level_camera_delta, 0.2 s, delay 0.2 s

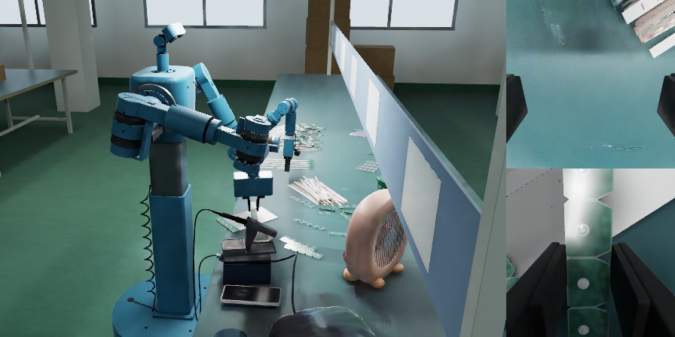R 1 778 1702, 1 96 28, 100 -2 6, 23. L 162 784 2182, -4 100 1, -11 1 -99, 72. Camera 862, 0 34 94, 100 0 0

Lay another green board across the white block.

R422536530494441496494
